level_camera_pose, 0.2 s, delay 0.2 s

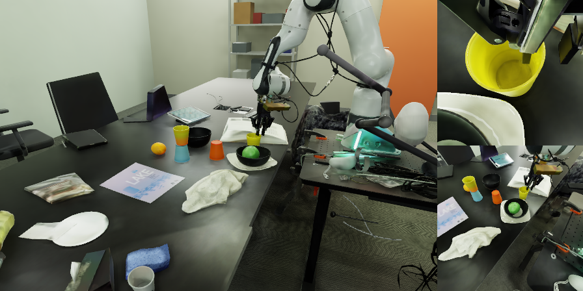R 214 525 1426, -11 99 -6, 90 12 43, 28. Camera 614, 0 38 92, 100 1 0
R554631607489599494590512543028

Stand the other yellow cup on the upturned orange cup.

R553634607489599494589513543028
